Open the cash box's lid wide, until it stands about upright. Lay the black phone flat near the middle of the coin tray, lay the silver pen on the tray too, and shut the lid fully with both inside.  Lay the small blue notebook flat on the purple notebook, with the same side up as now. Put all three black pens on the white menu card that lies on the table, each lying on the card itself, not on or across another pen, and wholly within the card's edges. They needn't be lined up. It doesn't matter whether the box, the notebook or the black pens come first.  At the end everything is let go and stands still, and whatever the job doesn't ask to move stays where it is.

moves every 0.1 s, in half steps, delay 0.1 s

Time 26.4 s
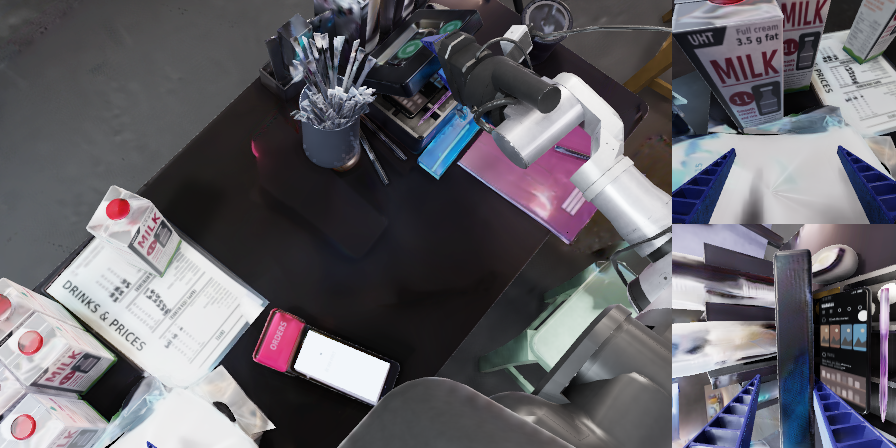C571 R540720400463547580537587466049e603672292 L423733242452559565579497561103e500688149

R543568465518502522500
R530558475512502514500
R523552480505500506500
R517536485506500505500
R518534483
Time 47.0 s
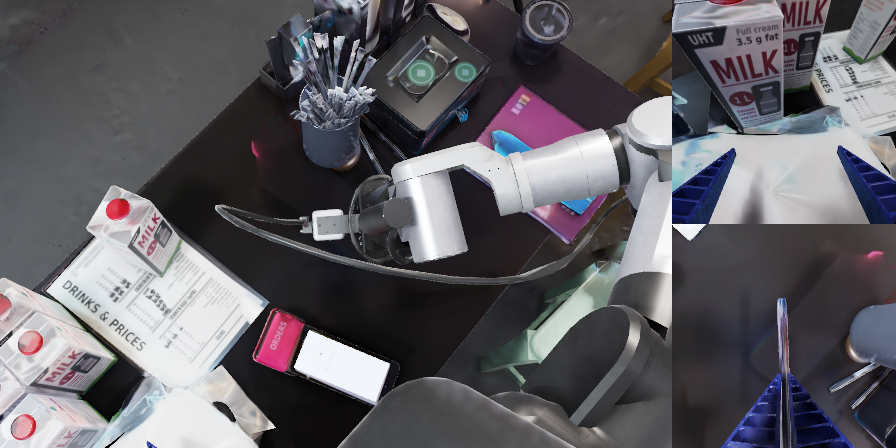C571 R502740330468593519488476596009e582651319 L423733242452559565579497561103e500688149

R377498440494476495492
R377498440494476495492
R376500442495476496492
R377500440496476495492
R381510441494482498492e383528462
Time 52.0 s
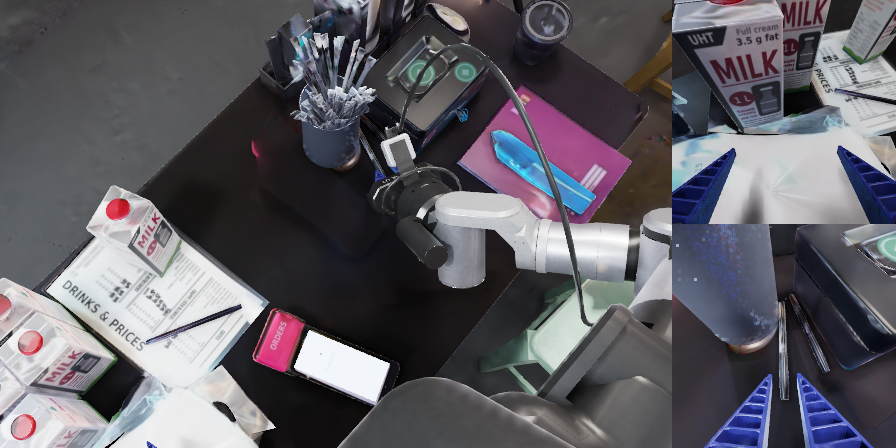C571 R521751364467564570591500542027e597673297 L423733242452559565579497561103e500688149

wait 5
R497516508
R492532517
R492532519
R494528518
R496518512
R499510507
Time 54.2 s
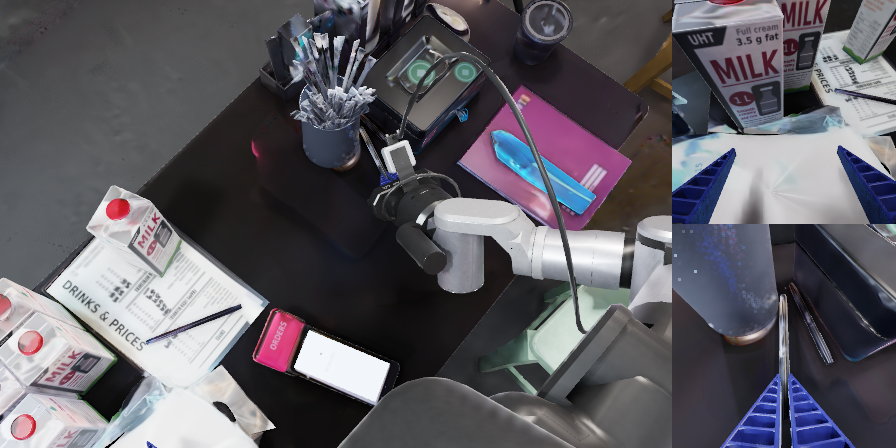C571 R523753361468564569591500542010e598674295 L423733242452559565579497561103e500688149

R513480477
R506488489
R504496498
hold
hold
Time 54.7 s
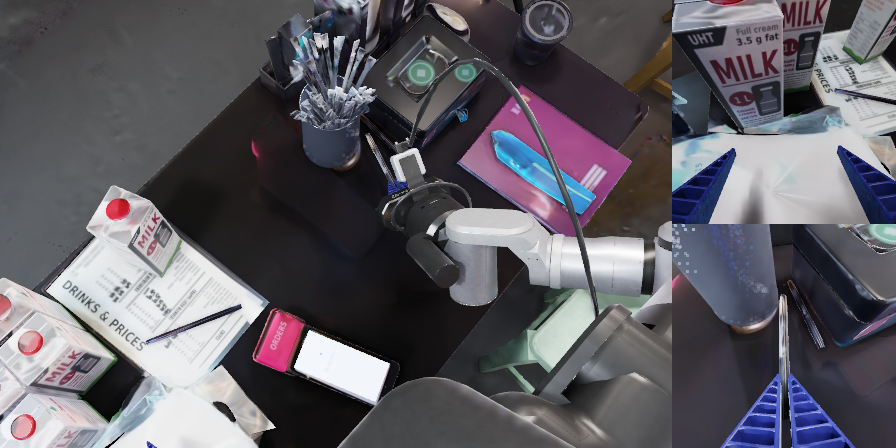C571 R525751358468564569591500542010e604670293 L423733242452559565579497561103e500688149

hold
R508488481500494500492
R512478459500488500492
R508468431500480500492
R501462414499472502492
R476466410497468500492
R455472417500468500492
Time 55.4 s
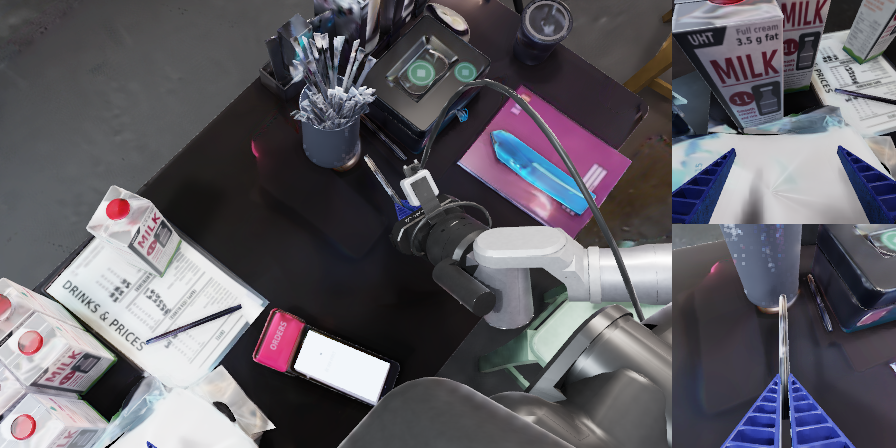C571 R525743341455565562581500559009e610664292 L423733242452559565579497561103e500688149

R421482429499468502492e488514503
R401494436497468500492
R379492444500468503492
R376496444502468501492
R375498446500468500492
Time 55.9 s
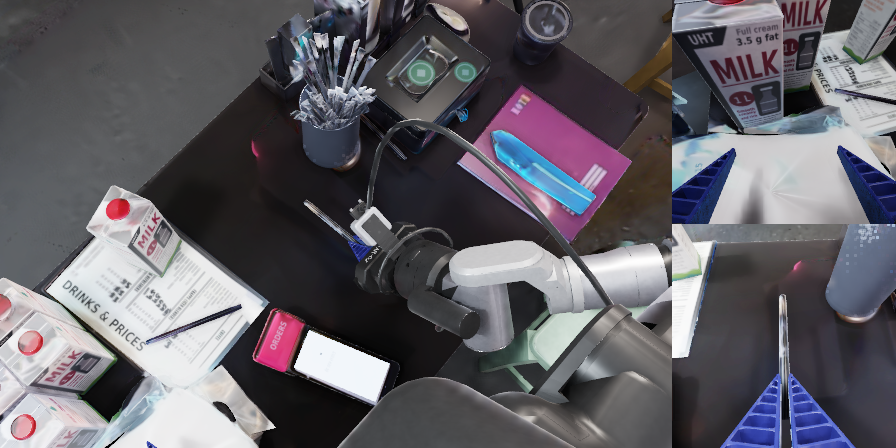C571 R500741325439564546561500580009e602669296 L423733242452559565579497561103e500688149

R375498449499466502492
R377498450500466503492
R375498449502466501492e410532521
R375498446500468500492e404528519
R375496449500468500492
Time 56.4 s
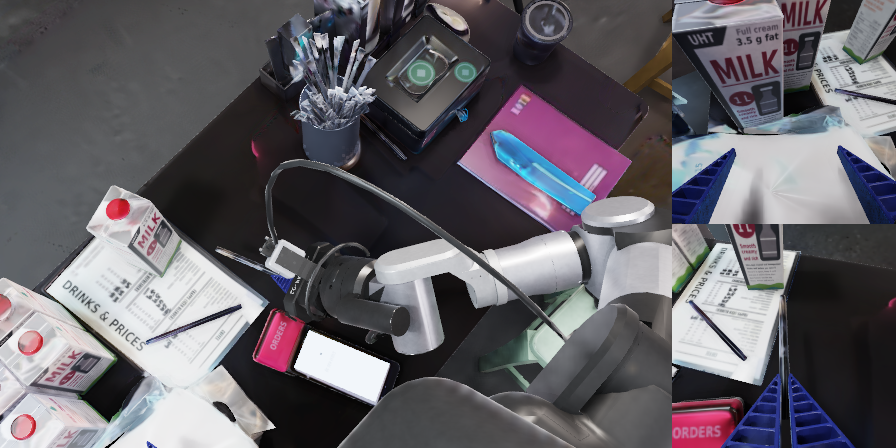C571 R468741311428565526534501594009e580676303 L423733242452559565579497561103e500688149

R378504456502468501492
R378510461502468501492
R386534477500468500492
R388548497502470501492
R420554512504478498492
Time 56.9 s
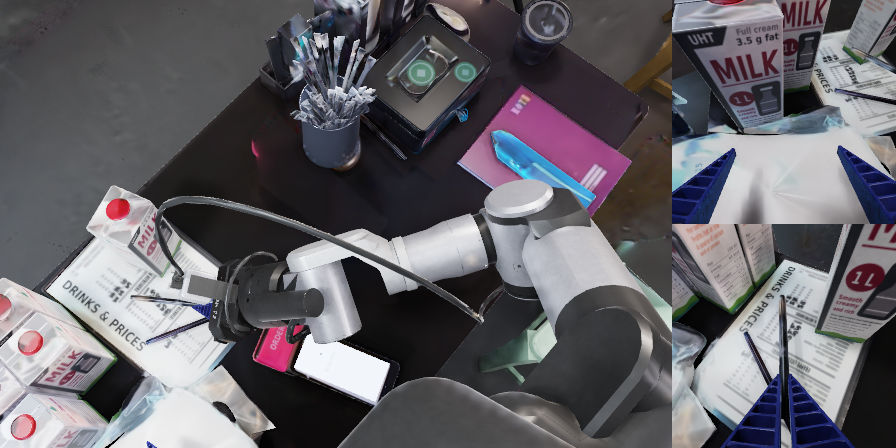C571 R438747302423564503505502600009e554676308 L423733242452559565579497561103e500688149

R440548512504484498492
R470544510501492498492
R489536507
R500526503e493510487
R498512499
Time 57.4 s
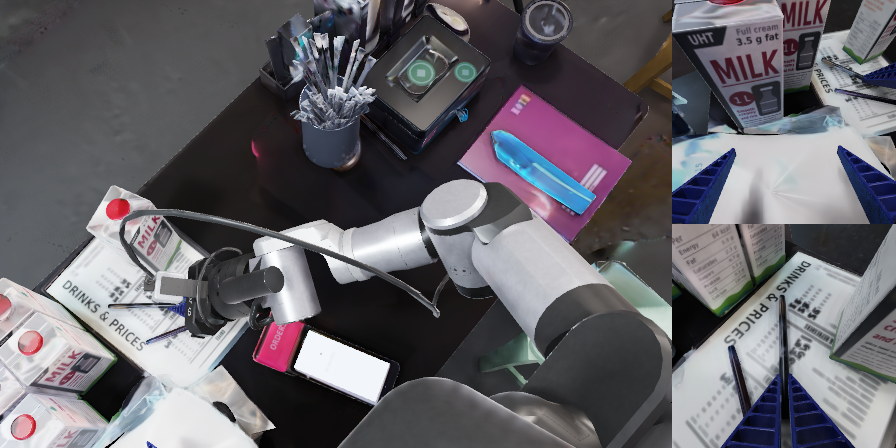C571 R430757304424564498498500600009e539673306 L423733242452559565579497561103e500688149

R498504499500500500514
R498500499500498500510
R500500497500498500507
hold
hold
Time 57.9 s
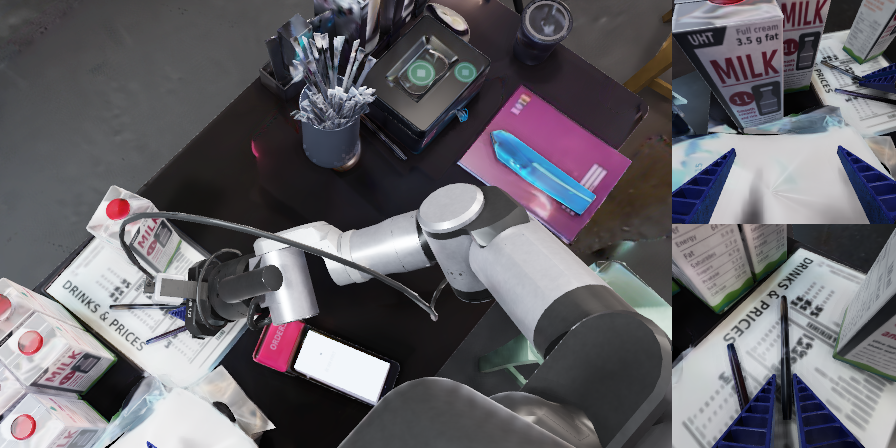C571 R430757304424564498497501600019e539673306 L423733242452559565579497561103e500688149

hold
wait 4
R510478500
R520456503
R539454515500506500500
R553466523500510500500
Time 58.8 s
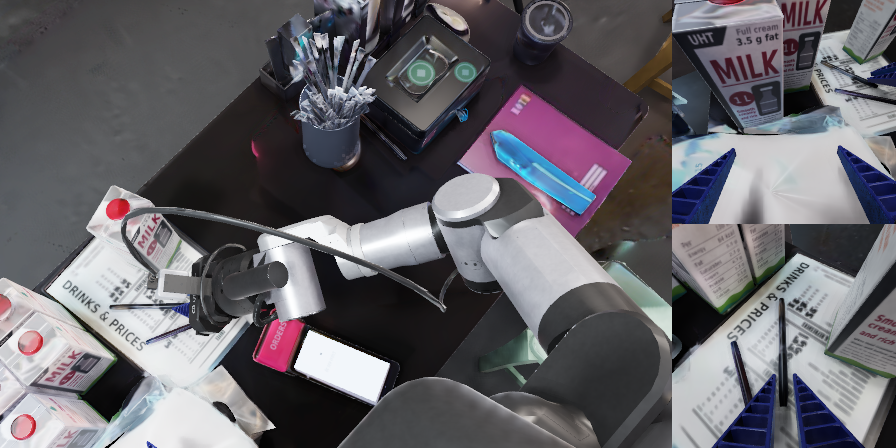C571 R435751305424565499499500600019e547673309 L423733242452559565579497561103e500688149

R579482541501518498500
R594490555504524498500
R608496563505528496500
R608494563504528495500
R610494567504528495500
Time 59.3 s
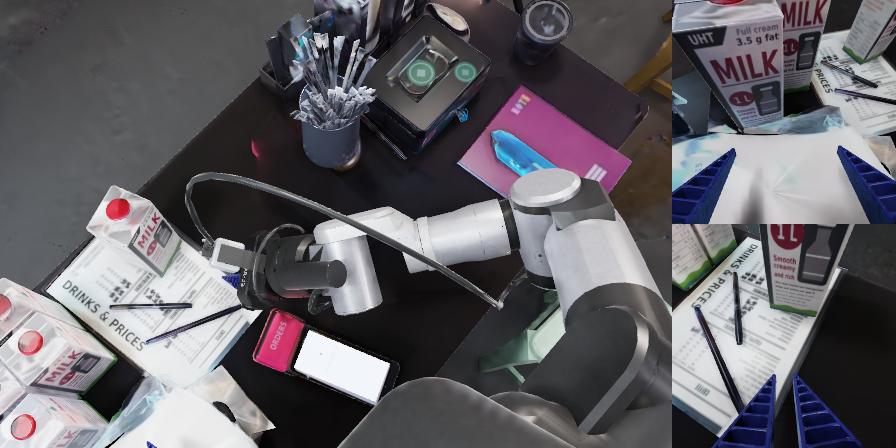C571 R459749320428567518520496598019e569674309 L423733242452559565579497561103e500688149

R608494566505528496500e590498476
R611494566505528496500e585496472
R613494567504528495500
R612494571506528495500
R608494569506528495500
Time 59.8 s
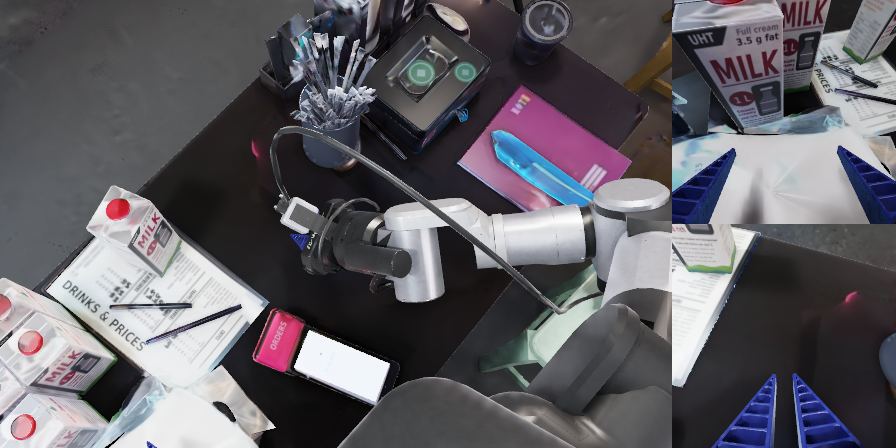C571 R488747338438568538543489589019e589671305 L423733242452559565579497561103e500688149

R613496567504528495500
R613494570505528496500e556482470
R613494570506528495505e551484466
R611494569506528495505
R604494568505526496500
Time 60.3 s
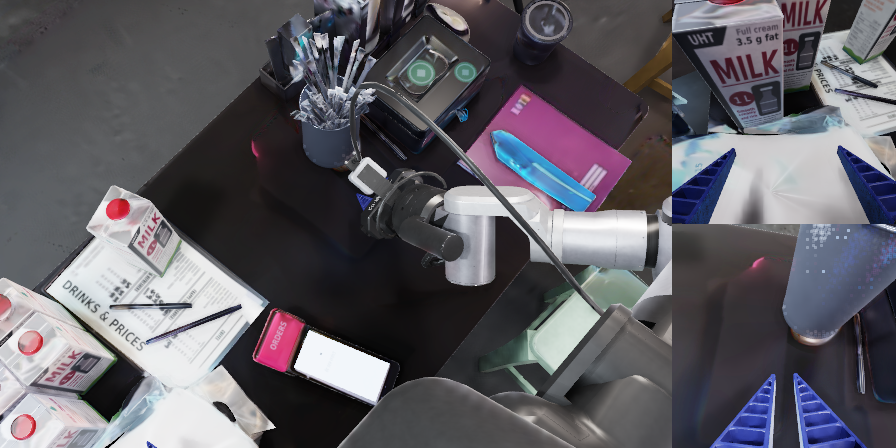C571 R516746356453569555564483575023e602666299 L423733242452559565579497561103e500688149

R599498564505524496500
R566510559505518496500
R536524555502512497500
R505526542500506500500
R494524531
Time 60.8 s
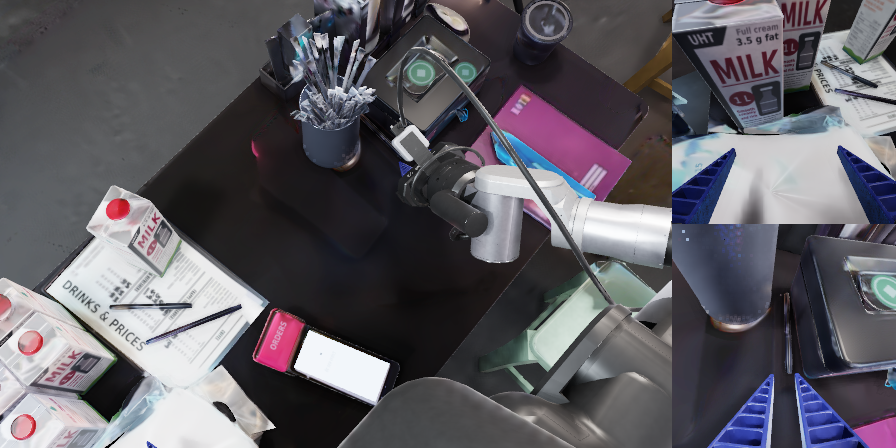C571 R531749370463568563573479565023e605664298 L423733242452559565579497561103e500688149

R492516514
R496504505
hold
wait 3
R494516508
R491532515
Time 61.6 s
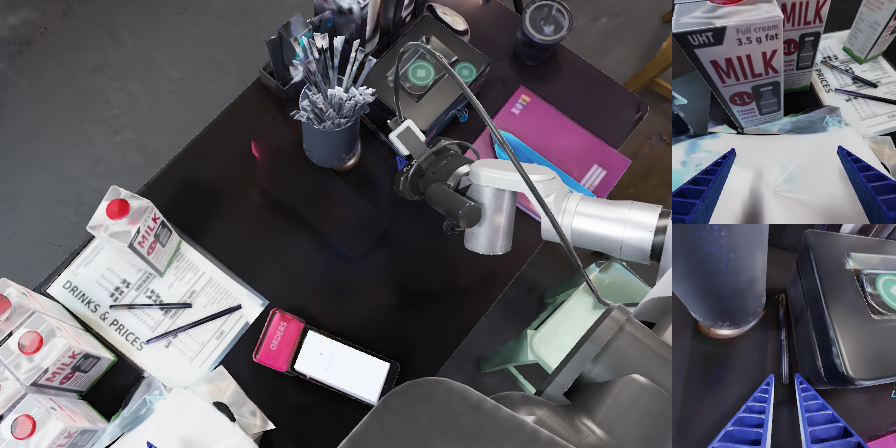C571 R529752372463568563573480565023e601667299 L423733242452559565579497561103e500688149

R492532517
R493526515
R497516513
R501510508
R502504507501502498477
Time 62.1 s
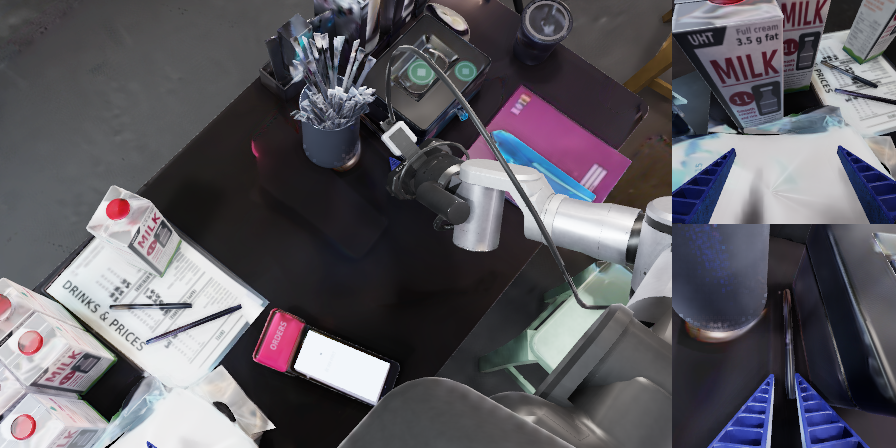C571 R527758375462568563573480565023e597670300 L423733242452559565579497561103e500688149

R503504502501502498477
R503502500500500500489
R503500500500500500492
R504500501500500500492
R504502501500500500492
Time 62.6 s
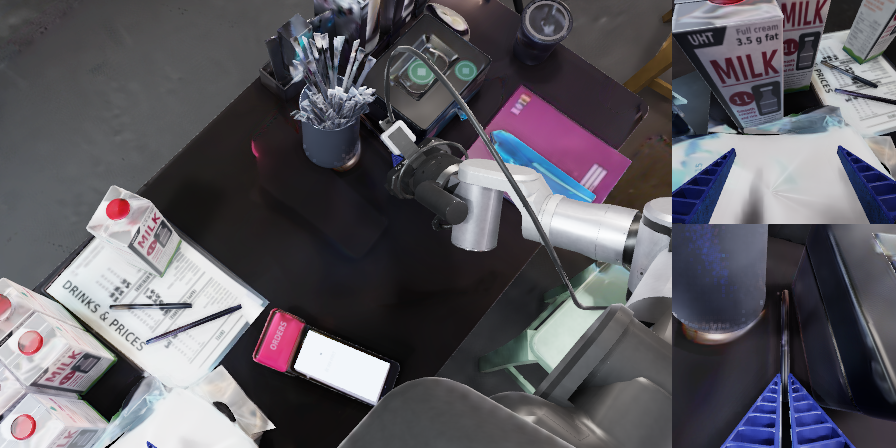C571 R527758375463568563573480565009e598670299 L423733242452559565579497561103e500688149

R511492489
R520482478
R526470467
R528464461
R522472469
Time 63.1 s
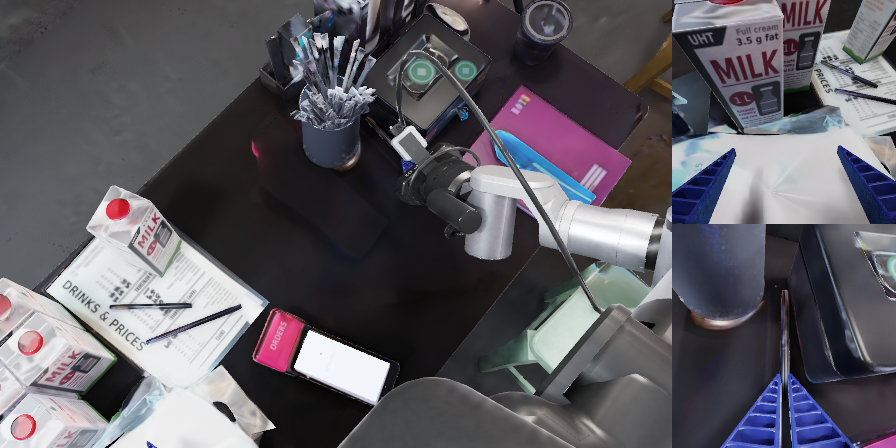C571 R533753369463568563574480565009e603667297 L423733242452559565579497561103e500688149

R513480480
R506488492
R502494497
R499496502
hold
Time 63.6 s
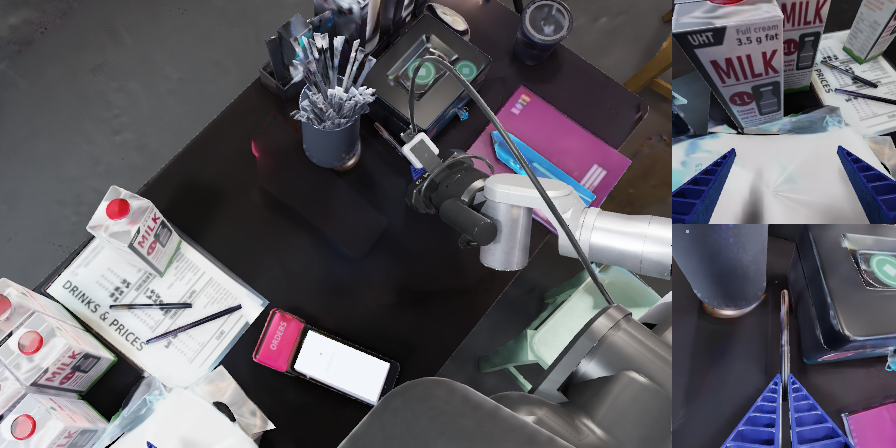C571 R535751366463568563573480565009e608664294 L423733242452559565579497561103e500688149

hold
R509488479500496500492
R517478458499494502492
R517472429496488502492
R506464414496482502492
R475470412495478504492
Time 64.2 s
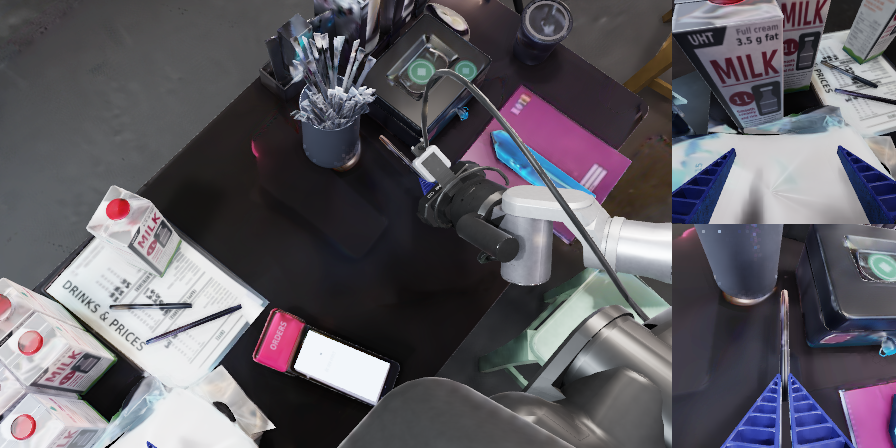C571 R538745354458569559568481571009e613659292 L423733242452559565579497561103e500688149

R445478417495476504492
R408486426495472504492
R387494433493472502492
R373494439494472505492
R373496439494472505492e443548531
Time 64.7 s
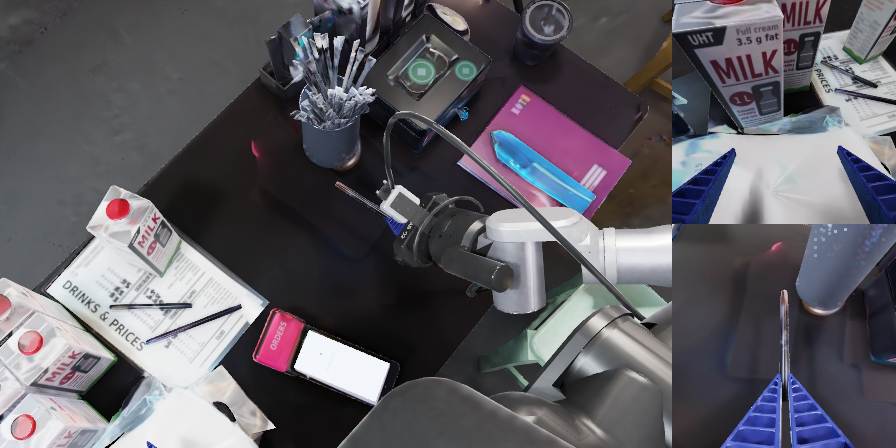C571 R515742335444570544550487586009e609659296 L423733242452559565579497561103e500688149

R374496438492472504492
R373496439492472504492
R373496442495472504492
R374496440495472504492
R374496440495472504492
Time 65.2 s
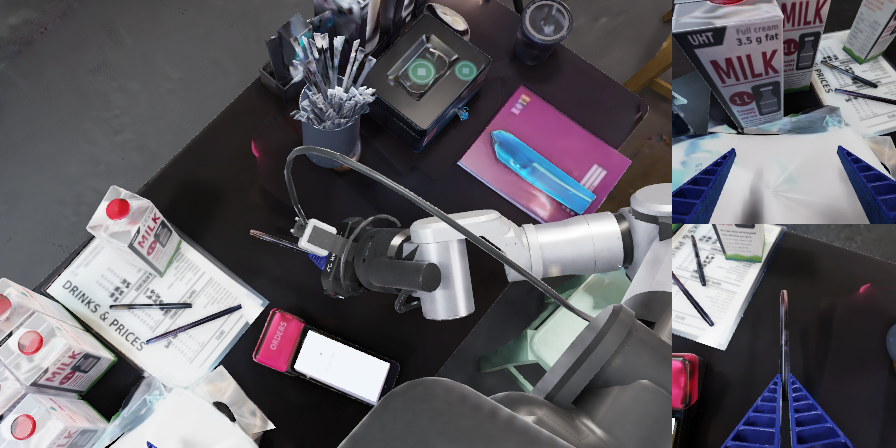C571 R483742319433571523527494596009e590670304 L423733242452559565579497561103e500688149

R376496442495472504492e402534515
R379498444495474504492e400530508
R381500448495476504492
R392522477496480502492
R400542501499486502492
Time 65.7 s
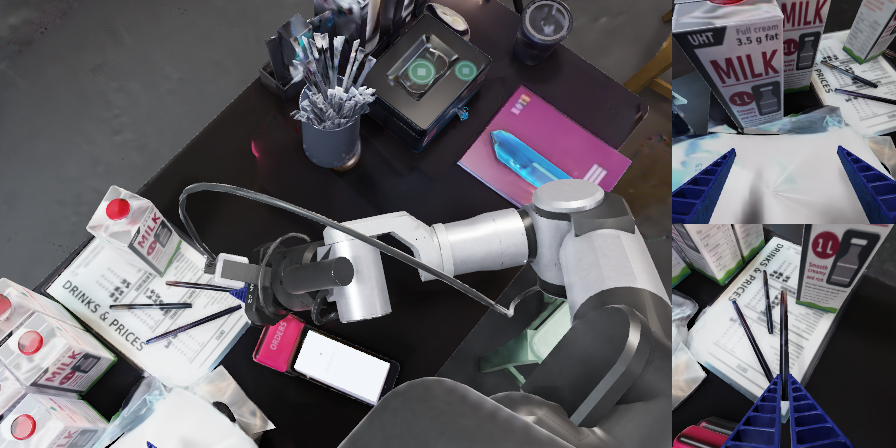C571 R452742306428569503504500600009e566676307 L423733242452559565579497561103e500688149

R430558522500494500492
R447558522
R476552522
R488540509
R499526502
